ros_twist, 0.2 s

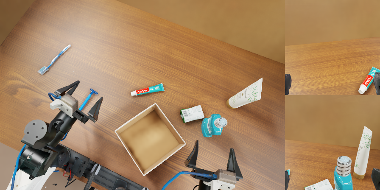R 240 -211 210, 98 18 2, 18 -98 5, 97. L 242 221 190, 99 -14 -6, -15 -99 -3, 97. Camera 146 -21 778, 26 12 -96, 42 -91 0

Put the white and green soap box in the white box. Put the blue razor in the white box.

right_twist: {linear: {x: 0.009, y: 0.007, z: 0.013}, angular: {x: 0.13, y: 0.16, z: -0.05}}
right_gripper: {position: 0.097}
left_twist: {linear: {x: -0.004, y: 0.018, z: -0.012}, angular: {x: 0.05, y: 0.21, z: -0.02}}
left_gripper: {position: 0.097}
